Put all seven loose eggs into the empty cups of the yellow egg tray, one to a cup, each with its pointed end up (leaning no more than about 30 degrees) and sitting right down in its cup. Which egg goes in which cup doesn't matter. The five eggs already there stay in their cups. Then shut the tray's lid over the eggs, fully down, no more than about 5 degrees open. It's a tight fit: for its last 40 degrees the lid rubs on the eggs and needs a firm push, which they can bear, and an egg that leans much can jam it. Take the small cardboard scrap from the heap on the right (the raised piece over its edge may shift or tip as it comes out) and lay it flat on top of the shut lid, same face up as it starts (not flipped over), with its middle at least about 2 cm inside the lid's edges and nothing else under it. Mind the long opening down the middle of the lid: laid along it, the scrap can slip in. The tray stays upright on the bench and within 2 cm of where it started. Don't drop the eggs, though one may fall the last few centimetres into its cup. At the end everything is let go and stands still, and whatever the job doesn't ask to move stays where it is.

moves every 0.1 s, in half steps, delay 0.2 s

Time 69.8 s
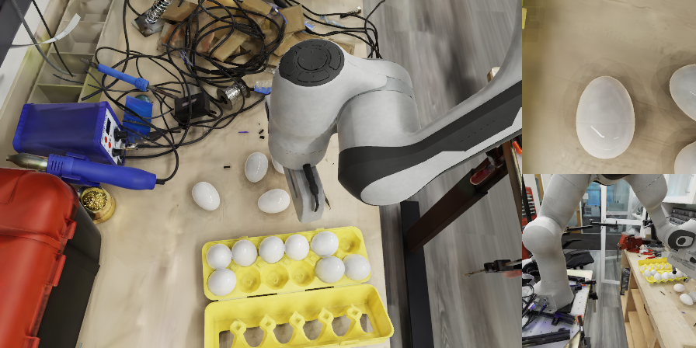C563 R515653326500600499477501597066e613536327

R496504501
hold
R503494503
R504494502
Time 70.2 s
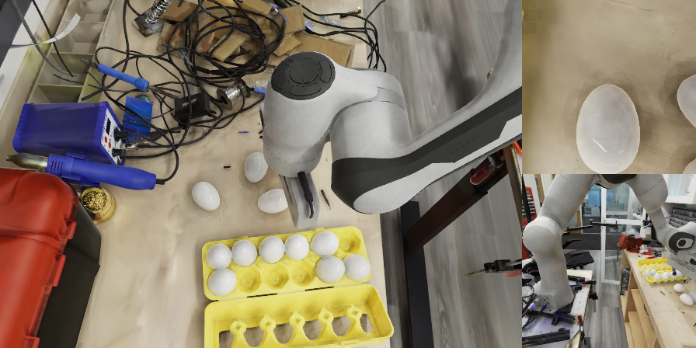C563 R514655325501600500476500597066e611538326

R506494500
R504496499
R504496499
R504496499
R504496499
R504496499
R504496499
R504496499
R506498500
R506500500
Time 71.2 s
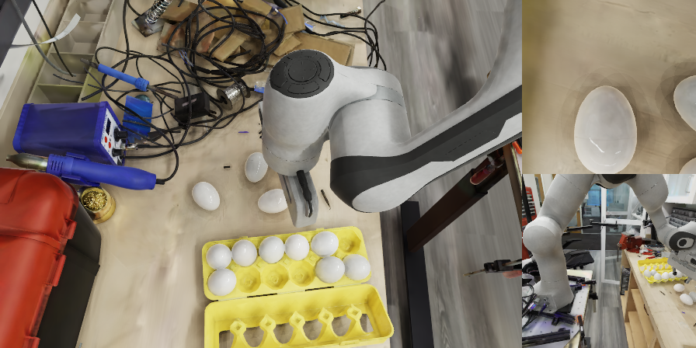C563 R513655326501600500476500597066e611538326

R506502500
R504502499
hold
hold
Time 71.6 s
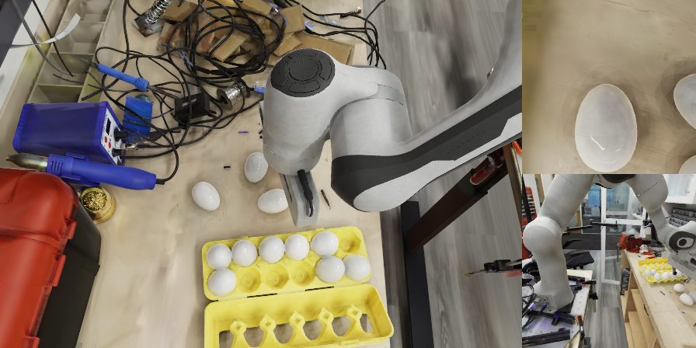C563 R514655326501600500476500597066e611538326

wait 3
R493504501
R486506499
R475524496
R462540491
R461562492
R461580495
R465582497
